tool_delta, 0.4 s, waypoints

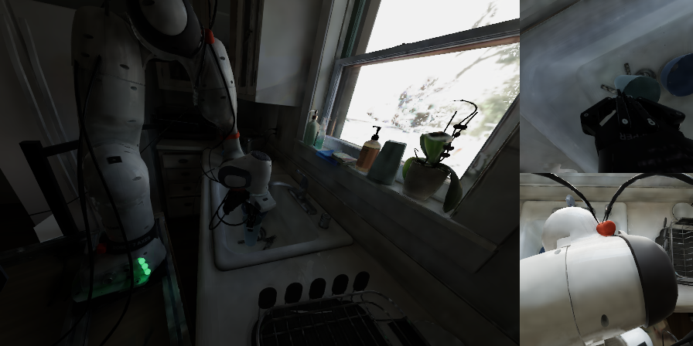R 16 516 541, -1 100 7, 12 -7 99, 3. Camera 498, 5 42 91, 99 -11 0

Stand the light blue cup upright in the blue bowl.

R532677472490496514497
